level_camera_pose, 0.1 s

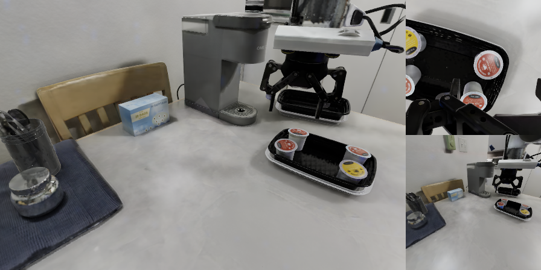R 193 222 438, 0 100 -2, -93 0 36, 88. Camera 357, 0 53 85, 100 0 0
R548556359500600498407500536088

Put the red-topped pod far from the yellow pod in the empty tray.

R552554358500600500409500541088
